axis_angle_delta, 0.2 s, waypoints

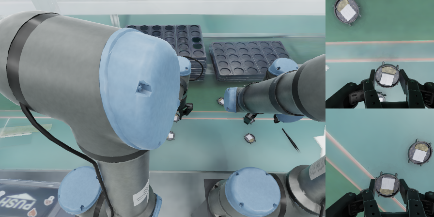R 342 -365 41, 0 -1 -100, -73 68 -1, 42. L 347 -39 41, 0 0 -100, -1 -100 0, 43. Camera -112 2 795, 56 1 -83, 1 -100 -1

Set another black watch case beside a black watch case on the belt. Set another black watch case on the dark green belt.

right position: 1.6 -0.1 -0.1; gripper: 2.5
left position: 1.5 -0.4 -0.1; rotation: 0.00 0.01 1.00 7.2; gripper: 2.5
